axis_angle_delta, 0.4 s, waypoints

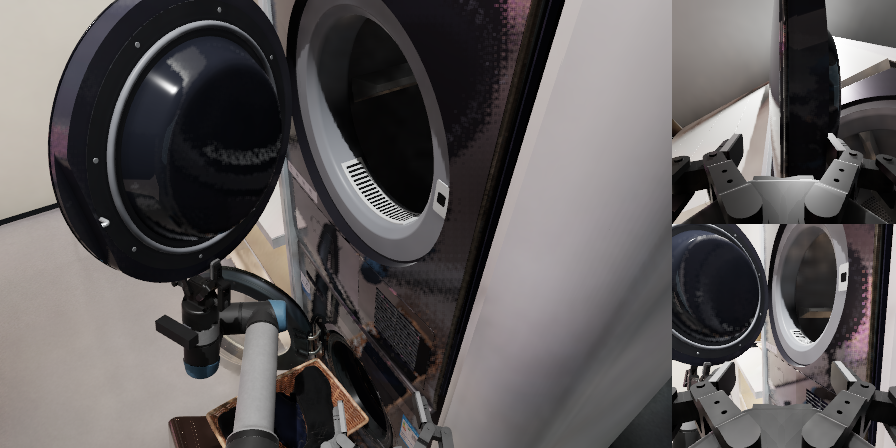R 133 104 1206, 80 59 11, 59 -81 0, 85. L 284 551 1098, 25 -2 97, -2 -100 -1, 71. Camera -127 11 1735, 65 37 -66, 49 -87 -1

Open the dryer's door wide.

right position: -0.6 -1.5 -0.8; rotation: -0.66 0.63 -0.40 0.8
left position: 0.7 2.8 -0.2; rotation: -0.05 0.01 -1.00 5.2; gripper: 7.1
